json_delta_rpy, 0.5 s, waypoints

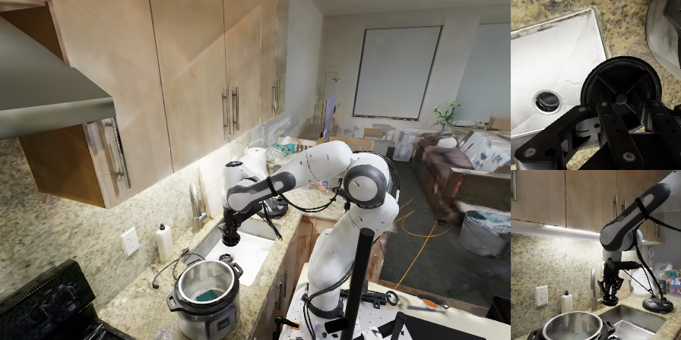R 406 -56 402, 7 -2 -100, 28 96 0, 25. Camera -11 709 1081, 34 -86 -39, -93 -37 0

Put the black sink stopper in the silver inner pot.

{"arm": {"position": {"x": -7.5, "y": 179.7, "z": 22.9}, "rotation": {"roll": -0.7, "pitch": -2.1, "yaw": 3.3}, "grip": 0.00}}
